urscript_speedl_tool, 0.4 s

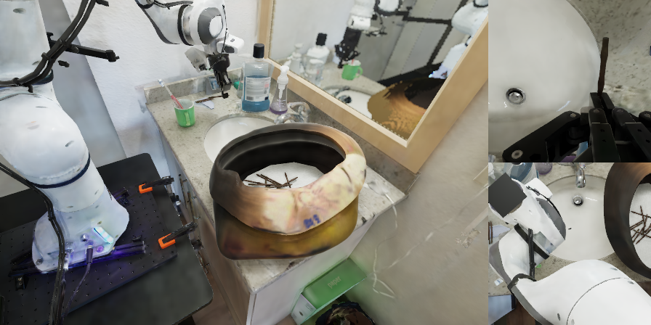R -59 454 850, 12 99 6, -41 0 91, 5. Camera 565, 2 69 72, 100 -3 0

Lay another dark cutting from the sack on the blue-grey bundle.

speedl(in_tool([0.016, 0.115, 0.036, -0.01, -0.03, -0.09]), a=5)
rq_move(255)
